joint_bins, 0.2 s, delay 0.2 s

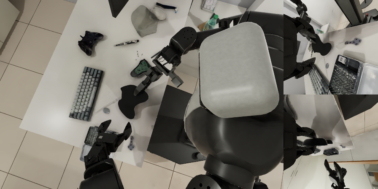R joints 11 -38 21 -120 63 -32 34, 314 -11 83, 35 74 -57, 24 52 82, 29. L joints -46 77 -66 -121 -125 -32 38, 331 151 132, 0 -71 -71, 94 24 -24, 87. Camera 222 149 940, 8 -19 -98, -93 -38 0

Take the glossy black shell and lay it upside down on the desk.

127 129 130 130 130 128 130 140 124 125 132 126 156 98 107 237
